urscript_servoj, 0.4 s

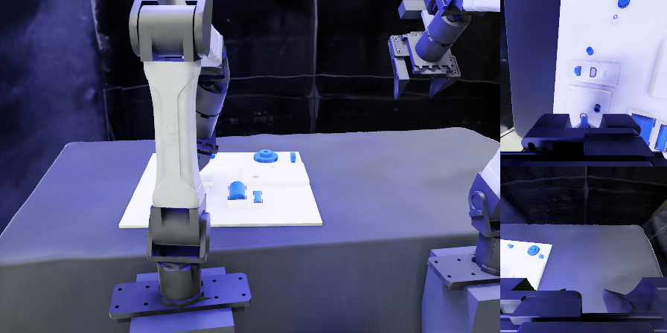R joints 0 73 71 -43 0 1, 330 -249 209, 70 0 -71, -1 -100 -1, 74. L joints -13 95 65 -48 -20 -9, 292 237 62, 25 29 -92, 1 -95 -30, 13. Camera -576 231 441, 92 -13 -38, -14 -99 0
servoj([-0.0033, 1.2742, 1.2311, -0.7482, -0.0043, 0.0113]) # right
rq_move(0) # right
servoj([-0.2278, 1.6618, 1.1270, -0.8411, -0.3536, -0.1591]) # left
rq_move(209) # left

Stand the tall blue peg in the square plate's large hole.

servoj([-0.2191, 1.6722, 1.1098, -0.8220, -0.3723, -0.1649]) # left
rq_move(255) # left
